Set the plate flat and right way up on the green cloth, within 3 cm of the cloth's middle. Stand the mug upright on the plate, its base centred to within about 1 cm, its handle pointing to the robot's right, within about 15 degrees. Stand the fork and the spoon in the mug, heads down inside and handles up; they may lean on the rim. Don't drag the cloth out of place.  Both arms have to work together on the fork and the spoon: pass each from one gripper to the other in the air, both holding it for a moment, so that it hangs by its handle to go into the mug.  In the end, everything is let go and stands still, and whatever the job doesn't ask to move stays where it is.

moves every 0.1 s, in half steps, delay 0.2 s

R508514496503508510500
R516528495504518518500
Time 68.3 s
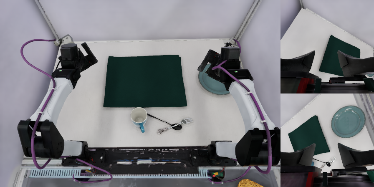C561 R578688379501567574589533468087 L429682396491552585590467530087

R531552489511534535500
R544556494519548549500
R552556496531560559494
R551550505538566563494
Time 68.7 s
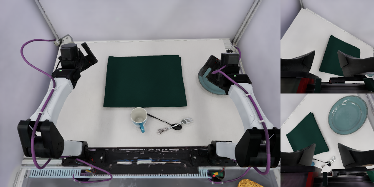C561 R581698375503571570583538459087 L429682396491552585590467530087

R550546508541568567480
R551542511543568567484
R553538512545568566468
R554536510544566563478
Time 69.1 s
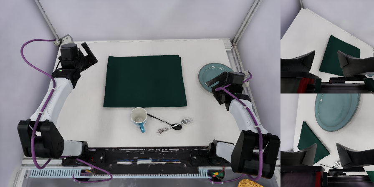C561 R589716368508569572551559438072 L429682396491552585590467530087

R548524514542558557471
R545516515538552549484
R535496522536538536484
R528484524533528526493
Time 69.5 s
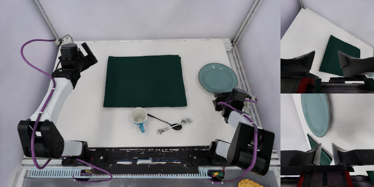C561 R596730363514566574508574433036 L429682396491552585590467530087

R521472526529518514500
R515468524523510506500
R510470520518506502500
R508476515513504500500
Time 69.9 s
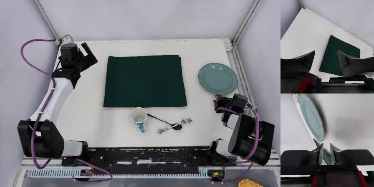C561 R598733363517561577489579440025 L429682396491552585590467530087

R507482511510502501500
R506484508508502501500
R506486508508502501500
R504490506
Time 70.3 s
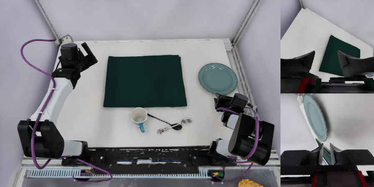C561 R599731365517558579488581443025 L429682396491552585590467530087

R503494503
hold
hold
R499504497
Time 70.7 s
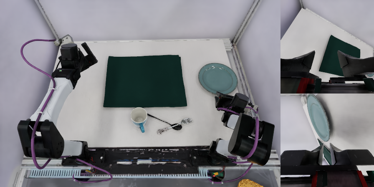C561 R599729366518555581487583446025 L429682396491552585590467530087

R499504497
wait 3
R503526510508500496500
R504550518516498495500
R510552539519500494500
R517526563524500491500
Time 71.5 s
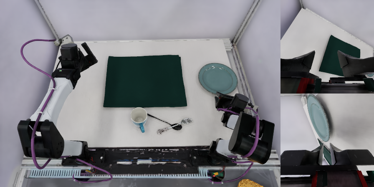C561 R599732366518555581487583446025 L429682396491552585590467530087

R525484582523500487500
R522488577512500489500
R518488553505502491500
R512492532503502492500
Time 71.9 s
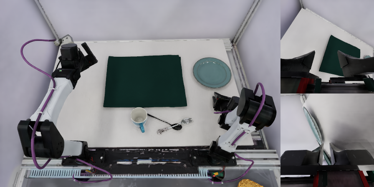C561 R601739373517549586486587453023 L429682396491552585590467530087

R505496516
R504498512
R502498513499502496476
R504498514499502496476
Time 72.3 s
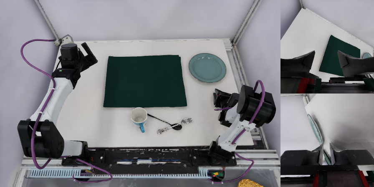C561 R602738377518547586488588455023 L429682396491552585590467530087

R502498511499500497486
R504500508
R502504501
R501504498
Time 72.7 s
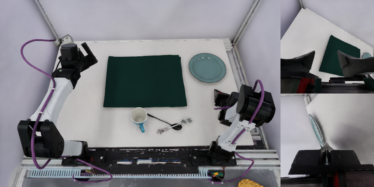C561 R602737378519546587489589455000 L429682396491552585590467530087

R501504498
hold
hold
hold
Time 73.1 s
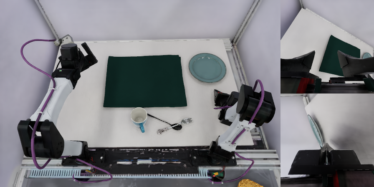C561 R603738378519548586488588454000 L429682396491552585590467530087

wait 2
R485496518501490498514
R471494535500478500511
R459494554502468501522
R445500562499462502512
R450512561497468503510
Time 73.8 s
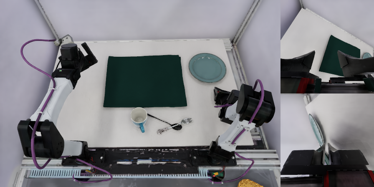C561 R602736382517546587492589455013 L429682396491552585590467530087

R459516560494476504500
R473514554494486504500
R483514549494490504500
R487512527494494504500
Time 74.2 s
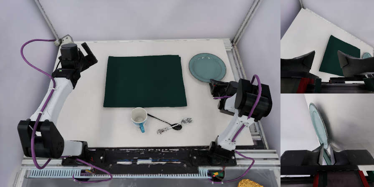C561 R598736393506545589498589455023 L429682396491552585590467530087

R489508513
R489502502
R487502500
R489502502501496503476
